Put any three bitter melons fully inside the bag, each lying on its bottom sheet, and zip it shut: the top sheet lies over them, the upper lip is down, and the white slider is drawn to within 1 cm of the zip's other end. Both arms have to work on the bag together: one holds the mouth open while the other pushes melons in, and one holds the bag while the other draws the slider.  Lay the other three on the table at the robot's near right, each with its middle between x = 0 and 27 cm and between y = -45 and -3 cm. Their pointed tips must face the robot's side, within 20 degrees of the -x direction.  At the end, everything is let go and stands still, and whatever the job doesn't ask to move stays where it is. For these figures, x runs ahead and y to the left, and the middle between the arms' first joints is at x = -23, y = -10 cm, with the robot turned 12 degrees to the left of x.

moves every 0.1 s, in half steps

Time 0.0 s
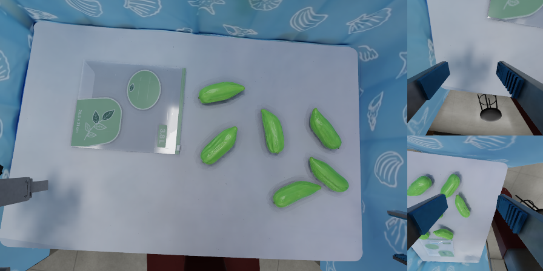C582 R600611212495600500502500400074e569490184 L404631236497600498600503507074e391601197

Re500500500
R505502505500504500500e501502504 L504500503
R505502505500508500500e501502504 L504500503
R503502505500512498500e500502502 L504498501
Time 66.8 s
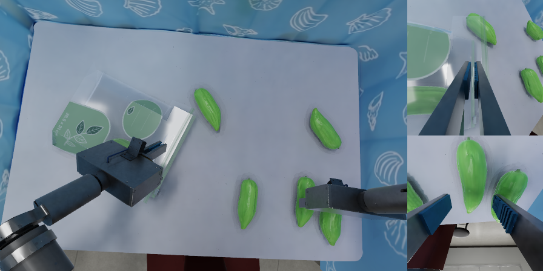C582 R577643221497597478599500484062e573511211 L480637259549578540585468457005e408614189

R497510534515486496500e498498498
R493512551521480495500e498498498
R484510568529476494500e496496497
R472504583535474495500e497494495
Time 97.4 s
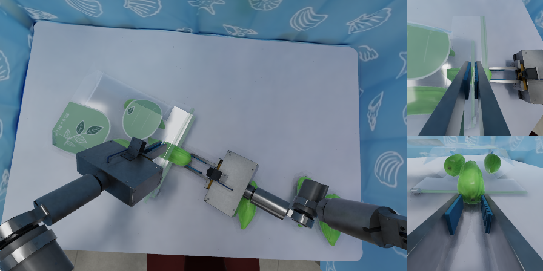C582 R495656250418538543546499589027e578566225 L480637259549578540585468457005e408614189

R476500513501500504500e506518499
R476500513e508520499
R482502510502500502500
R480500509
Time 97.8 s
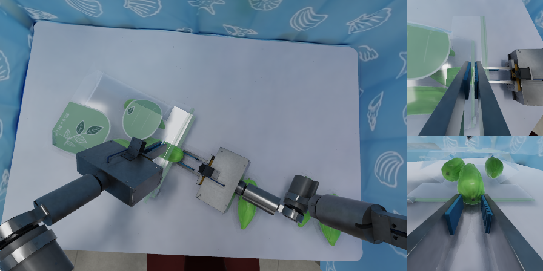C582 R490656252417536543546500589027e578569225 L480637259549578540585468457005e408614189

R476500511501500504500
R476500513
R476502511
R476500513502500502500
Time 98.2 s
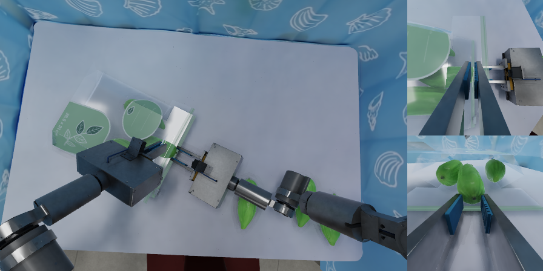C582 R485655255416534543546500589027e576571224 L480637259549578540585468457005e408614189

R476500511501500504500e503522494
R481502507e508522497
R482502510
R478500513
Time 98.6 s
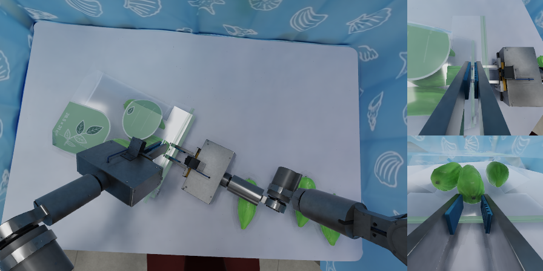C582 R480655258416532543546500589027e575574223 L480637259549578540585468457005e408614189

R478500515
R476500513
R476502511
R476502511e495516493
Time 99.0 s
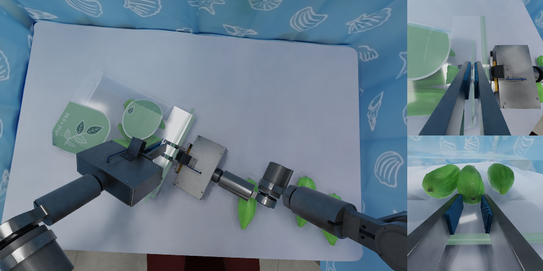C582 R475655260416532543546500589027e572575221 L480637259549578540585468457005e408614189

R480500509e501516496
R502496500502500500509
R519492493502500500509
R523488491
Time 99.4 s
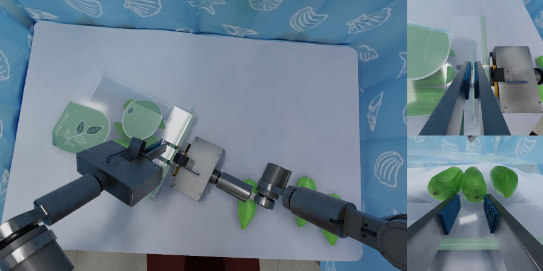C582 R474654259415532543545500589035e574576222 L480637259549578540585468457005e408614189

R525486493
R523488493
R521490493
R519490493
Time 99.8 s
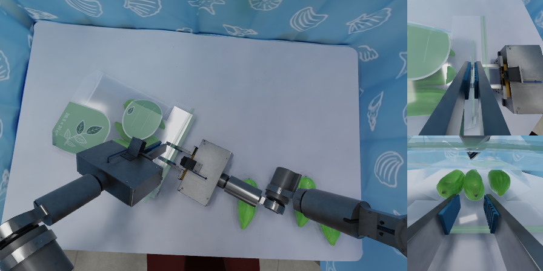C582 R479651257415532543545500589035e578572224 L480637259549578540585468457005e408614189

R510494497e521502505
R528472490e538478516
R552446477
R534462491
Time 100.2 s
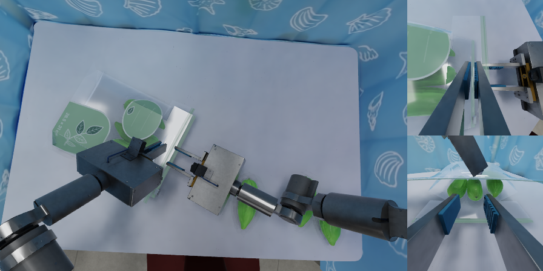C582 R486644254415532543545500589035e584566227 L480637259549578540585468457005e408614189

R510492503
hold
hold
R497496490496498497500e494486501
R493490463489496492500e476454501
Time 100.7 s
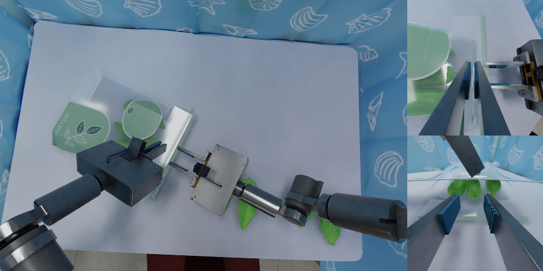C582 R486644251416534542545501589035e584562227 L480637259549578540585468457005e408614189

R503492438484494482500e458422498
R530502430484494471500e447400488
R561512444487500466500e446398480
R576516466493506465500e455414475
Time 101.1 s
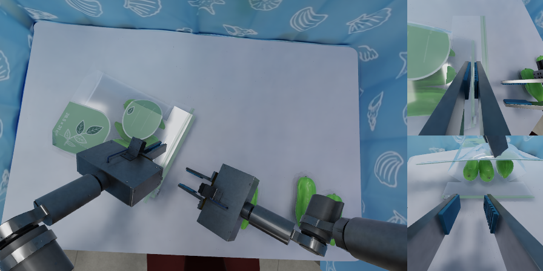C582 R495645238425556535544502590035e574544225 L480637259549578540585468457005e408614189

R557510486497506475500e473446480
R523502497499502492500e489478492
hold
hold
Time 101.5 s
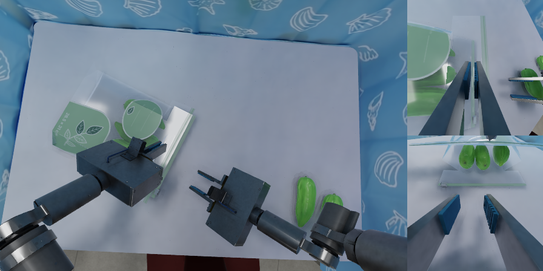C582 R500646237430562536546500589035e571538223 L480637259549578540585468457005e409614189

hold
hold
L502508498507500511495
L505516497513500524495
L505520497512502528495
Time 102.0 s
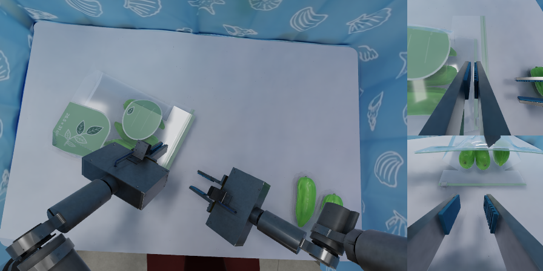C582 R500646237430562536546500589035e571538223 L480640258540580544588481456005e411614189

L504518499512500526495
L504518499514500526495
L504518499514502528495
L504514499514500528495e553514481
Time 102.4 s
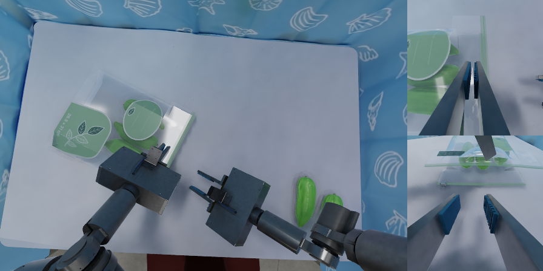C582 R500646237430562536546500589035e571538223 L481643258525582551589501455005e416614190

L502512498514500526495e559518472
L503514496514500526496
L502514498514500526495
L502506500508500515525e526506486
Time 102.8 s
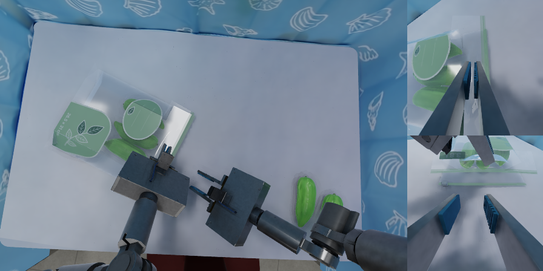C582 R500646237430562536546500589035e571538223 L481646258507579561586526456013e425616187

L502500500502500502525e518508486
L500500498500498498509
hold
hold
